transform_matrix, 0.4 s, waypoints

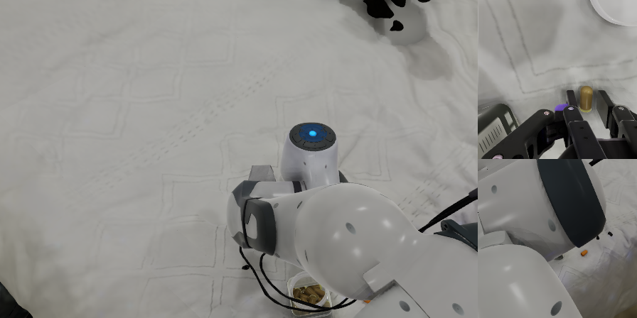R 639 -178 18, 0 0 -100, 63 -77 0, 26. Camera 268 243 1011, 49 -37 -79, -61 -80 0
matrix: 0.775 0.632 -0.004 0.639 0.632 -0.775 0.000 -0.178 -0.003 -0.002 -1.000 0.018; gripper: 0.026

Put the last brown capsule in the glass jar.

matrix: 0.773 0.634 -0.002 0.640 0.634 -0.773 0.001 -0.177 0.000 -0.002 -1.000 0.019; gripper: 0.027
